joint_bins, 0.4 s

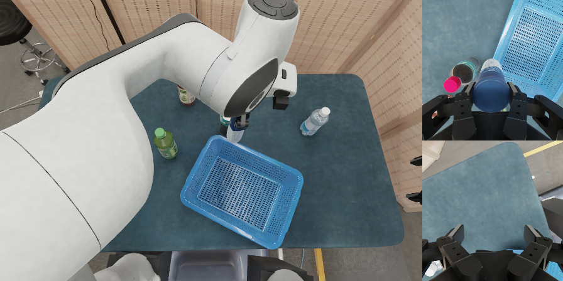R joints -25 -26 -8 -144 -4 118 32, 334 -475 299, 0 0 -100, -95 30 -1, 85. L joints -47 -2 14 -117 1 116 12, 462 -39 312, 2 1 -100, -100 1 -2, 43. Camera 178 14 850, 36 3 -93, 10 -100 1

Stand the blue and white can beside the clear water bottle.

128 128 128 128 128 128 128 255 127 156 124 158 122 125 124 9
